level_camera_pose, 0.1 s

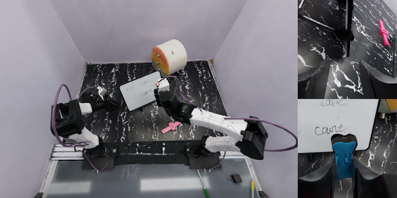R 55 641 405, -31 36 88, 92 -10 37, 19. L -207 767 403, 91 14 38, 39 -56 -73, 49. Camera 851, 0 86 51, 100 0 0
R514660351469536588592490537019 L448692351591514538539444427049

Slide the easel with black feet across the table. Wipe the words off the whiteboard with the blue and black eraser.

R512658352468533589593492536008 L448689350593509536535443426049
